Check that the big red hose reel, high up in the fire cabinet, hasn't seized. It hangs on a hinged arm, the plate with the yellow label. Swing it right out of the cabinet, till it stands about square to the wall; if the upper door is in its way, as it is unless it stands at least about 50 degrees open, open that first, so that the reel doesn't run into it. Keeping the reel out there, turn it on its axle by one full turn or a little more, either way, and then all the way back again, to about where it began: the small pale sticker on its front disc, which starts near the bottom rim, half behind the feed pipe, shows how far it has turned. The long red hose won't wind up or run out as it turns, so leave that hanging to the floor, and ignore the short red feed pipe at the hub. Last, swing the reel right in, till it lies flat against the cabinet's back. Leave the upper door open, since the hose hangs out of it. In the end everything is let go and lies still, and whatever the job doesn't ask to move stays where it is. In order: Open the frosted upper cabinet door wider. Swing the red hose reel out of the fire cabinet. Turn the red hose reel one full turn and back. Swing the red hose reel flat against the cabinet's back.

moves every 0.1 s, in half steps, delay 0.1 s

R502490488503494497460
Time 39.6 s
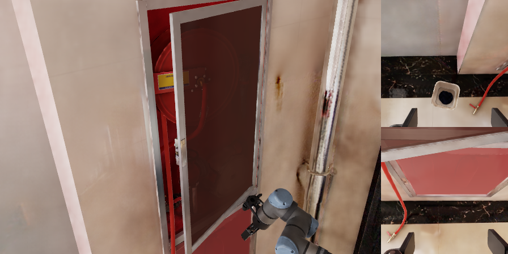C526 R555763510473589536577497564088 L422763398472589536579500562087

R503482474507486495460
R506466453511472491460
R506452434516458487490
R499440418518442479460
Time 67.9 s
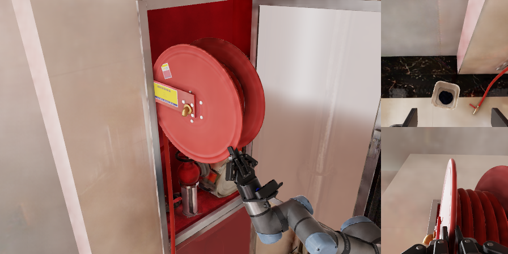C526 R530629472463415536578493562012 L422763398472589536579500562087

R501498498500500500514
R481560523503500503514
R465608544505500507515
R428660586508500506508
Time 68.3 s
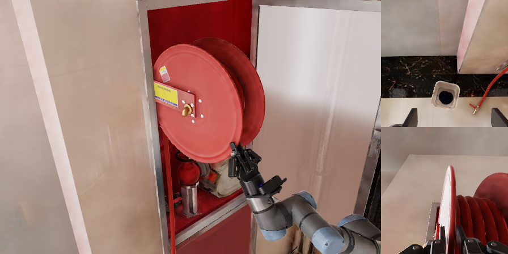C526 R530629473464414536578493562026 L422763398472589536579500562087

R398696621511498509500
R355688660512498510500
R322672693512498510500
R314618694512500510500
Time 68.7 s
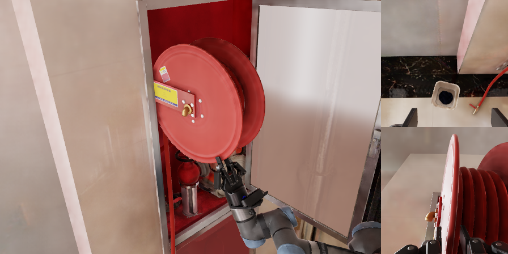C526 R516650487468411532578494562026 L422763398472589536579500562087

R314570684511500509500
R348524647509500508500
R379496613506500505500
R424488569505500504483
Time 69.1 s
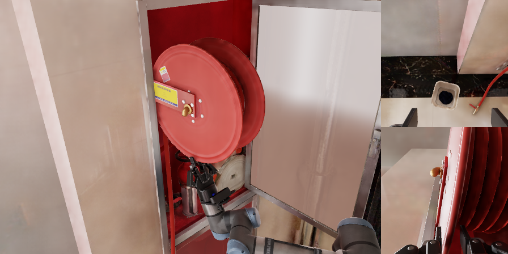C526 R495657507471409528578494562026 L422763398472589536579500562087

R459490536502500501483
R500500500500500500483
R528508473498500499490
R563512441495500496492
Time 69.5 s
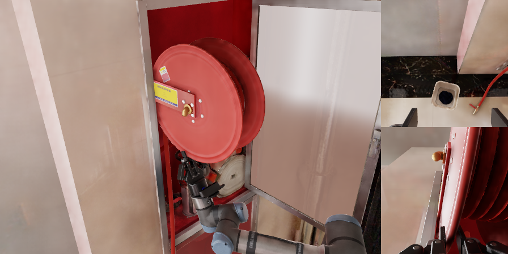C526 R491656511471408527578494562012 L422763398472589536579500562087

R593514414494500495500
R613502397492500494500
R625488386492500494500
R629468384492500494500
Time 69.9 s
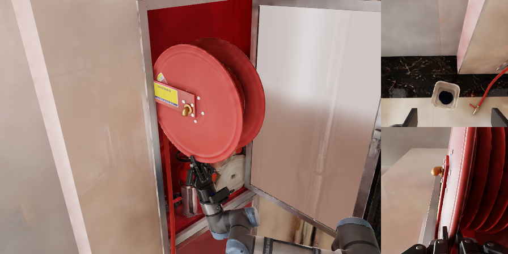C526 R502656500470410530578494562012 L422763398472589536579500562087

R629452384494500492500
R624430390494500492500
R619414393492500491500
R610396404492500491500
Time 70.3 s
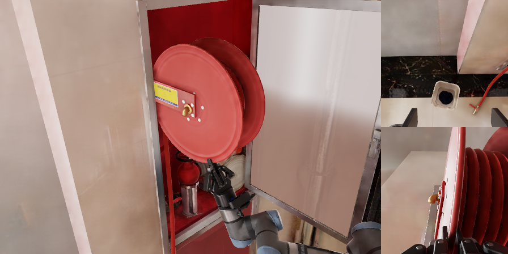C526 R515651488467411532578494562012 L422763398472589536579500562087

R602380410491498492500
R586372426492498494500
R571372437494498495500
R551390454494500495500
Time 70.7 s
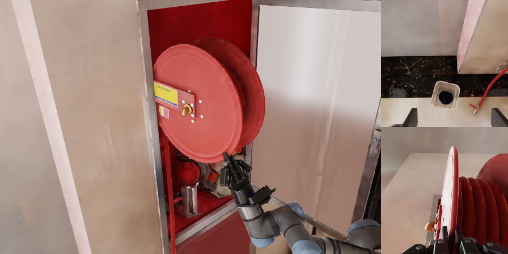C526 R528635475464414535578493563011 L422763398472589536579500562087

R534408469
R521438481
R512462489
R507480495
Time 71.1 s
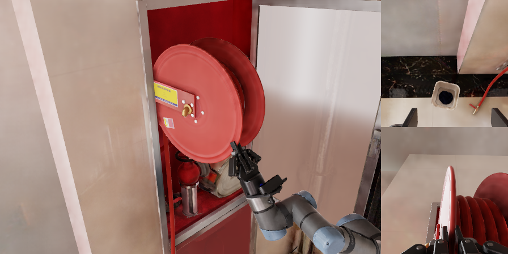C526 R532625471462415537578493563011 L422763398472589536579500562087

R503490497
R501496498
hold
hold
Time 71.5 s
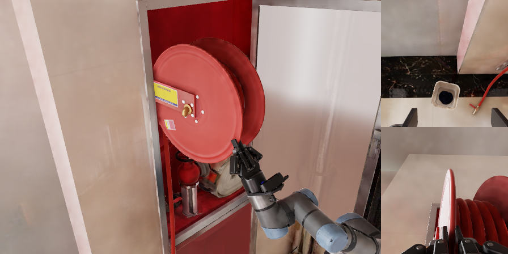C526 R532624471462415537578493562011 L422763398472589536579500562087

hold
R497508500500500500514
R494514500502500501515
R486548514503500503515
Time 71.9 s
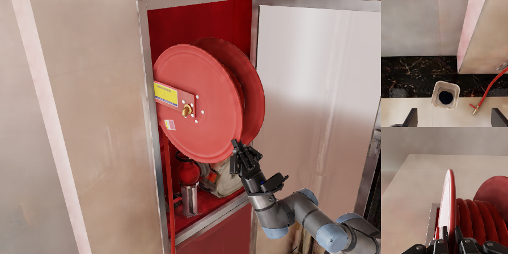C526 R532624471463415537578493562011 L422763398472589536579500562087

R478582526505500504515
R449638564506500505508
R420684595509500508500
R380696637511498509500
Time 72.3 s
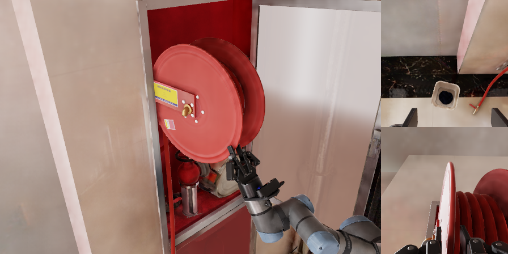C526 R528635475465413535578494562026 L422763398472589536579500562087

R348694668512498510500
R324650687512498510500
R310608695512500510500
R331556666509500508500
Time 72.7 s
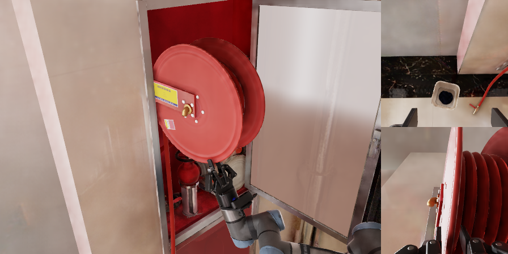C526 R509655494469410531578494562026 L422763398472589536579500562087

R357514636508500506500
R405498588505500504483
R446490549503500503483
R491496508500500500483
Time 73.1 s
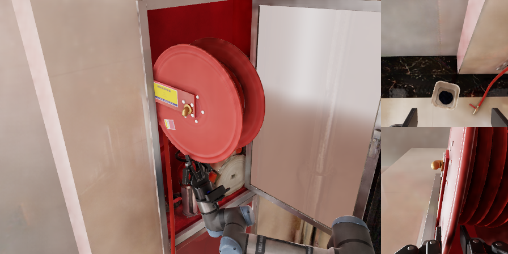C526 R493657509471408528578494562026 L422763398472589536579500562087

R521504478
R556508445495500496492
R587508422494500495500
R604496404494500495500
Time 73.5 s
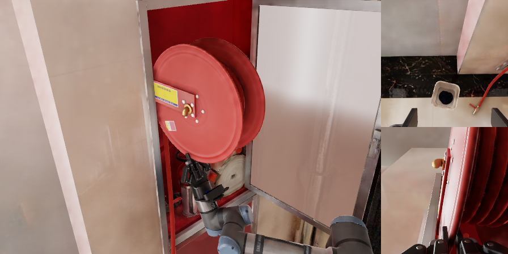C526 R496657505471409529578494562012 L422763398472589536579500562087

R616486393494500492500
R619468393494500492500
R619452393494500492500
R615434398494500492500
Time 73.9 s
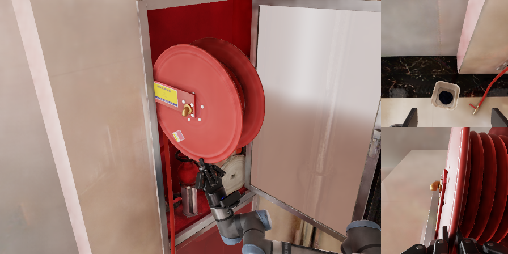C526 R510654492468411531578494562012 L422763398472589536579500562087

R611420402492500494500
R603404409492500494500
R596388416492500494500
R582384428492500494500
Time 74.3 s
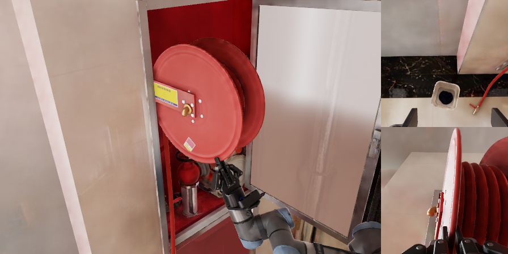C526 R522644480465413534578493562011 L422763398472589536579500562087

R570382439494500495500
R550400456494500495500
R535416467
R521444481
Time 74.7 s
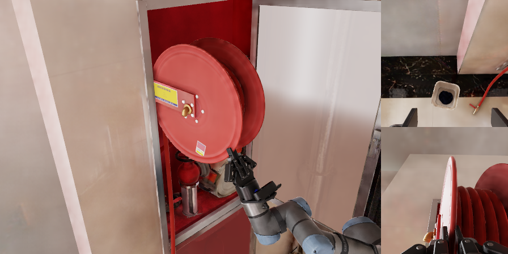C526 R529632473464414536578493562011 L422763398472589536579500562087

R512466489
R507482495
R504492498
R503496500
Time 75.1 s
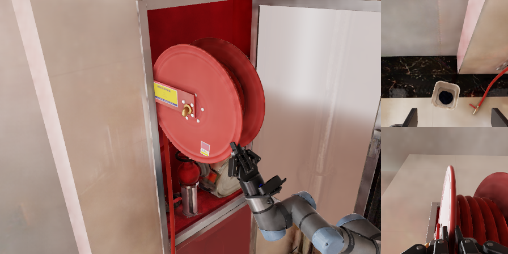C526 R531626472463415537578493562011 L422763398472589536579500562087

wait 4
R501500498
R501500498500496500500
R501500498494480508500
R501498498486464514500
R501498498482456519500
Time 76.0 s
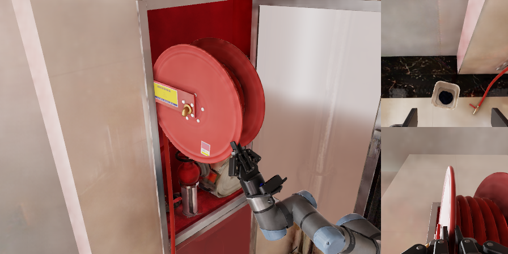C526 R531626471462415537575495566010 L422763398472589536579500562087

R501498498480454520500
R500502500484466516500
R499506502489478509500
R495516506495488506500
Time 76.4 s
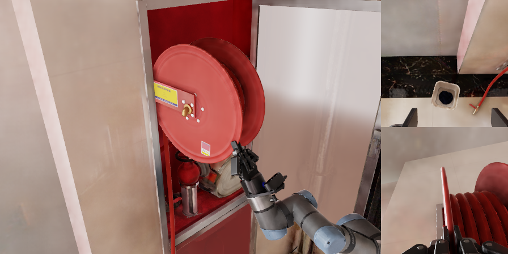C526 R531626471462415536563505577010 L422763398472589536579500562087

R489528509499494504500
R482550519
R474570525502498504500
R458594541505498504500
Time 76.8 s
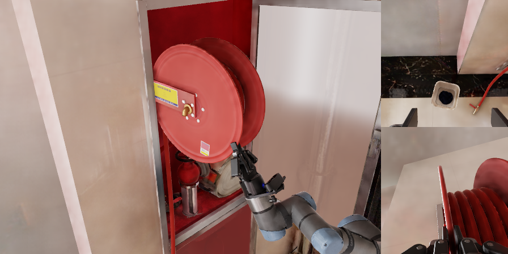C526 R531628472463414536561507579011 L422763398472589536579500562087

R444614555505498504500
R428622570506500505500
R416624581506500505500
R404616592506500505500
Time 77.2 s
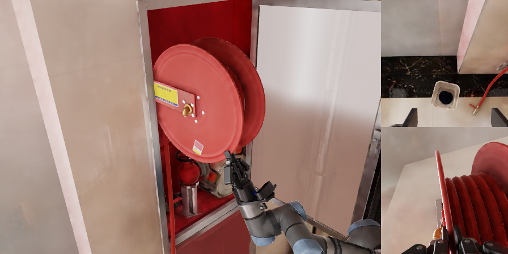C526 R525641479466412534560507579011 L422763398472589536579500562087

R397608601506500505500
R387594609506500505500
R382582615506500505500
R378562620506500505500
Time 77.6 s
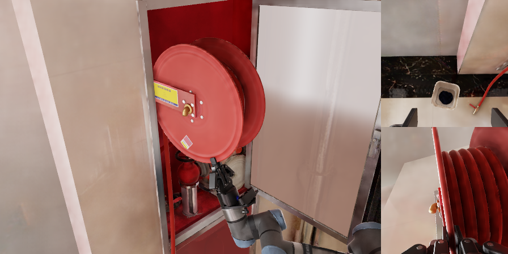C526 R512652490469410531560507579011 L422763398472589536579500562087

R374548622506500505500
R381526617506500505500
R387510609505500504500
R407500589
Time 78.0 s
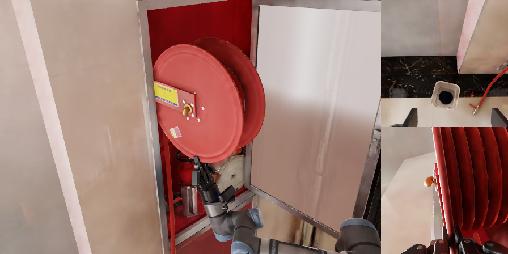C526 R498656504471409528560506580011 L422763398472589536579500562087

R427494572503500503500
R463498534502498501515
R497506503500498500515
R546518458495498496515
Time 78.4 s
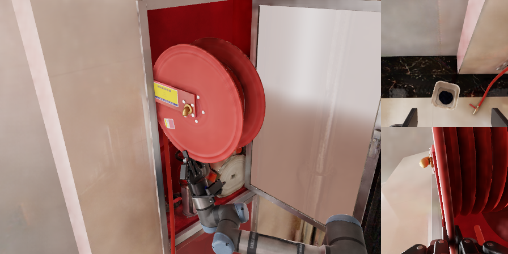C526 R491655511472408527560506580011 L422763398472589536579500562087

R587526419495500493515
R641508373492500491508
R683488338489500488500
R701432327488500487500
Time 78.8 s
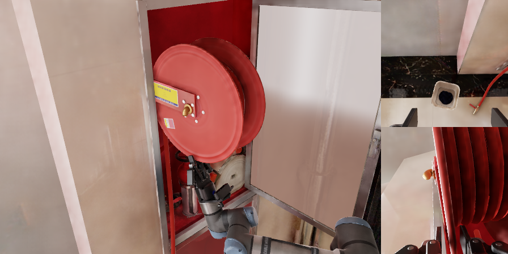C526 R503656499470409529560506580026 L422763398472589536579500562087

R708384325486500486500
R670350353488500487500
R632330381488500487500
R588346420491500489500
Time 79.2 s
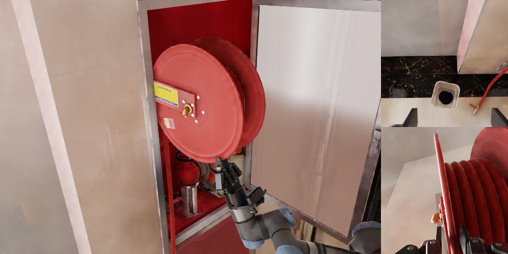C526 R525640478466413534561507579026 L422763398472589536579500562087

R552370444492500491500
R526418469495500493483
R509456484498500496483
R494504500501500498483
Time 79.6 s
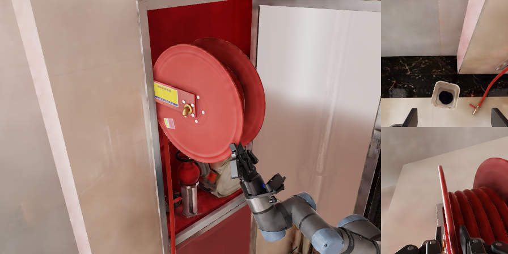C526 R532626472463415537561508579026 L422763398472589536579500562087

R485540511
R469582531505500504492
R453614547505498504500
R435630565506500505500
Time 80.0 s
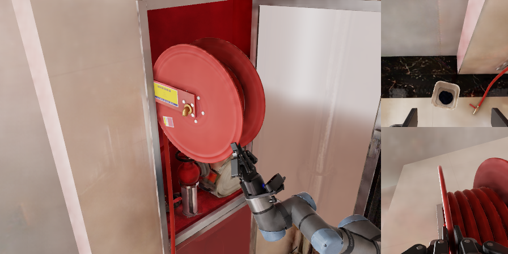C526 R530630473464414536561507579011 L422763398472589536579500562087

R420638579506500505500
R407632592506500505500
R395624603506500505500
R386608611506500505500
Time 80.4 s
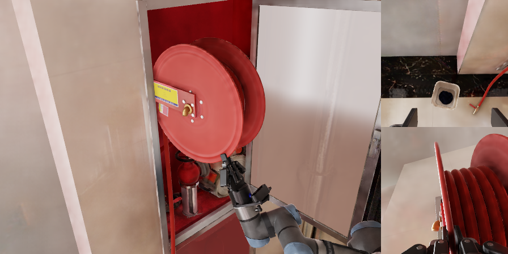C526 R521645482467412533561507579011 L422763398472589536579500562087

R380596618506500505500
R372576625506500505500
R368558629508498506500
R373536623506498505500
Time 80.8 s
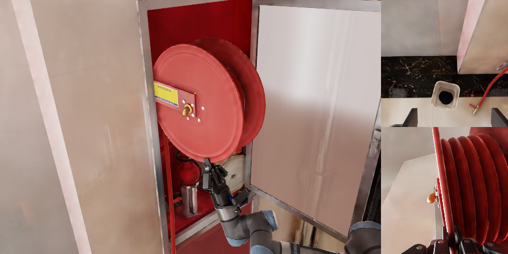C526 R509654494469410531560506579011 L422763398472589536579500562087

R379518615506498505500
R402504595505500504500
R421494575
R446496551
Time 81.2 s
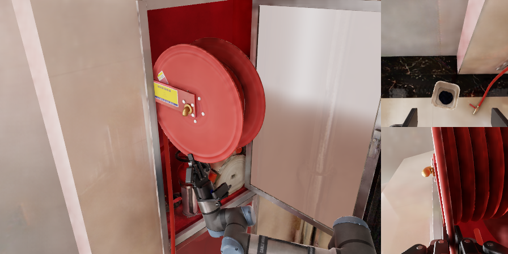C526 R494656508472408528560506580011 L422763398472589536579500562087

R467498533
R482500519
R488504511
R494504508
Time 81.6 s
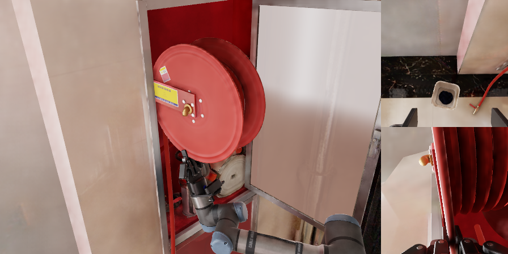C526 R490655512472408527560506580011 L422763398472589536579500562087

R495506506
R496506505
R497506503
R497506503
R497506503
R501510496500500500515
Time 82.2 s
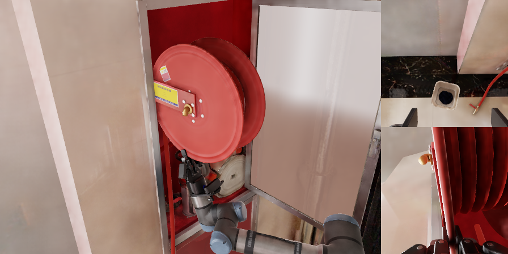C526 R490655512472408527560506580011 L422763398472589536579500562087

R503512490498500499515
R534520463497500497515
R561524439497500495515
R620512389494500492508
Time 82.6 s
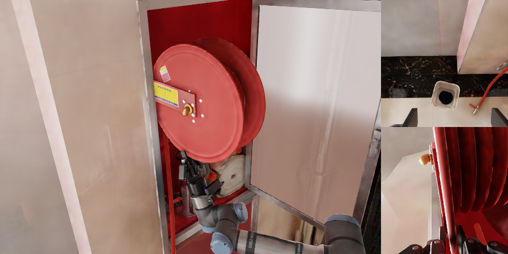C526 R491656510472408528560506580026 L422763398472589536579500562087

R670500348492500491500
R699454325489500488500
R714412317488500487500
R692360334488500487500
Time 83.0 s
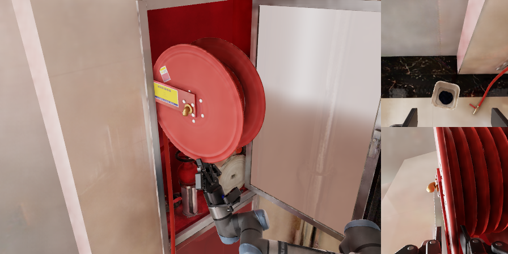C526 R511653491468410531560506579026 L422763398472589536579500562087

R667324358488500487500
R619326396489500488500
R577342427492500491500
R542394459495500493483
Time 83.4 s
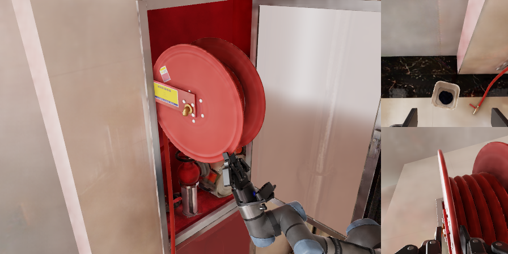C526 R529632474464414536561507579026 L422763398472589536579500562087

R518440479498500496483
R501494498498500499483
R491534511502500501490
R473578529503500503491
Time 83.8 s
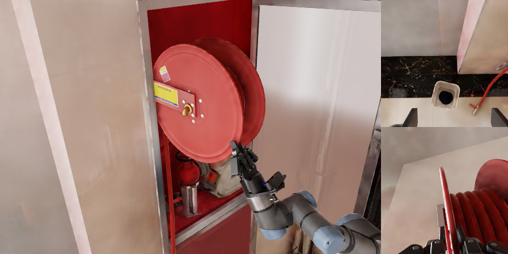C526 R531626471463415537561507579014 L422763398472589536579500562087

R459610546505500504500
R440628565506500505500
R426636579508500506500
R411630593508500506500
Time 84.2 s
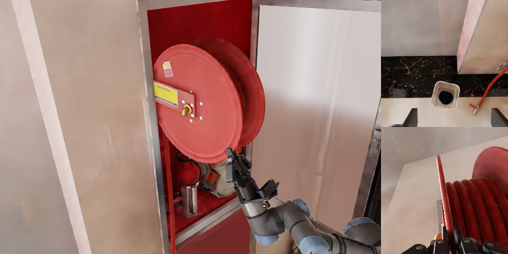C526 R526638477465413535561507579011 L422763398472589536579500562087

R401622602508500506500
R392606610508500506500
R384592616506500505500
R376572623506500505500
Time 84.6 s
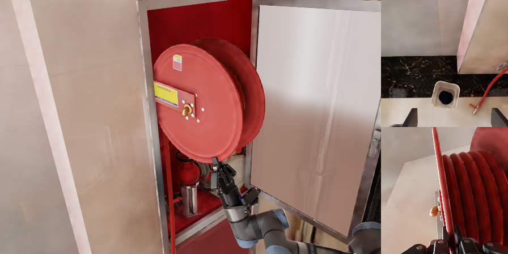C526 R514651489468411531560506579011 L422763398472589536579500562087

R372556627506500505500
R377532621506500505500
R383514614506500505500
R406500590506500505500
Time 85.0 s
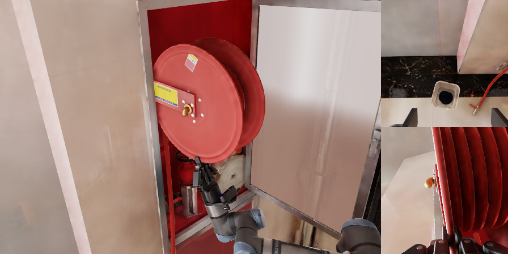C526 R499656503470409529560506580011 L422763398472589536579500562087

R424492572
R463496534502500501515
R496502502500500500515
R546512455497500497515
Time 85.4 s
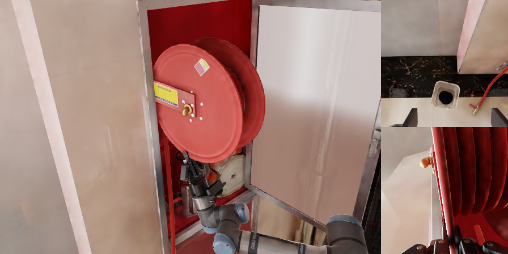C526 R491656510472408527560505580011 L422763398472589536579500562087

R588520417494500495515
R643500370491500492508
R685480336491500489500
R702426325489500488500
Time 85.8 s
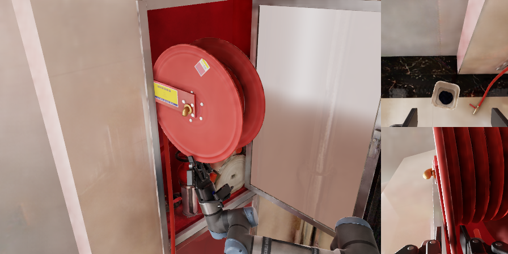C526 R503656499470410530560506579026 L422763398472589536579500562087

R708378325488500487500
R670346353488500487500
R634326381489500488500
R592344418491498489500
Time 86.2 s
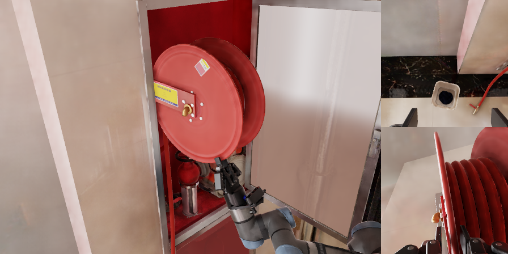C526 R523643480466412534561507579026 L422763398472589536579500562087

R558368444494498492500
R531416469497500495483
R513456485497500497483
R499504502500500500483
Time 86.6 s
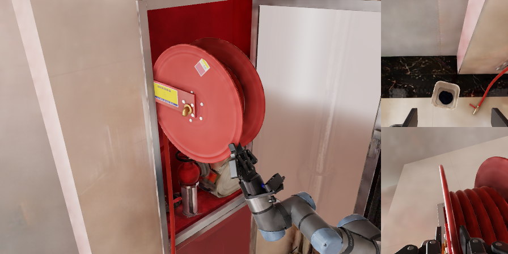C526 R531626471463415536561507579026 L422763398472589536579500562087

R490540512
R471580531505500504492
R500500500500500500500
hold
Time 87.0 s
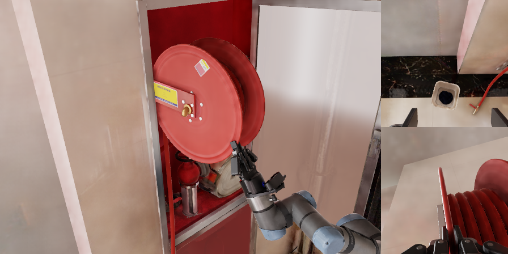C526 R530628472464414536561507579011 L422763398472589536579500562087

R506484492
R516490487
R518496491
R515500494
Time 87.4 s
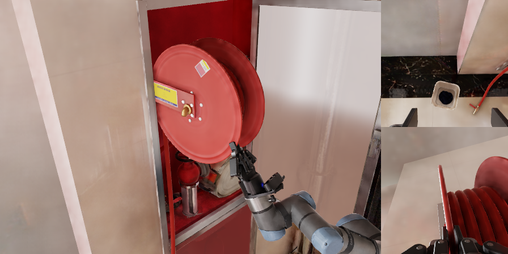C526 R531626471462415537561507579011 L422763398472589536579500562087

R506496502
R502496504
R505500504
R503502503
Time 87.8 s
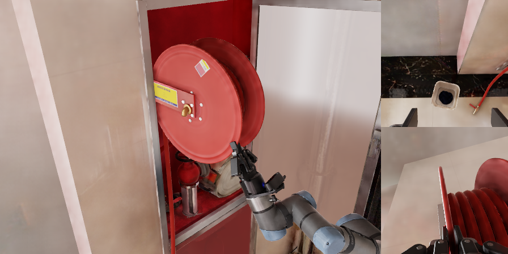C526 R531626471463415536561507579011 L422763398472589536579500562087

R508508494
R513514488
R517504483
R512498492
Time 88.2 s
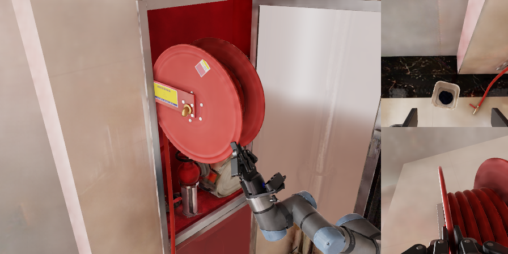C526 R531626471463415537561507579011 L422763398472589536579500562087

R512498492
R512500492500500500515
R512500492500500500515
R511498493502500501515
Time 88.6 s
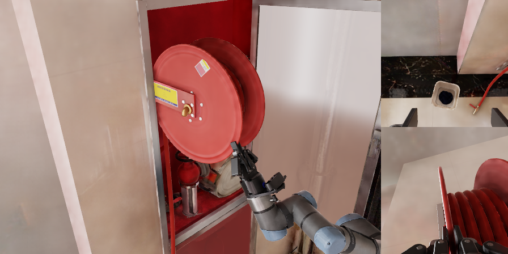C526 R531626471462415537561507579011 L422763398472589536579500562087

R500500500500500500515
R500500500500500500508
hold
hold
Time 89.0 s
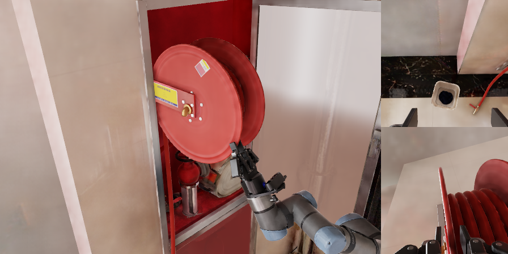C526 R531626471463415537561507579026 L422763398472589536579500562087

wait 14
R498500499
R498498499
hold
R498496499500500500483
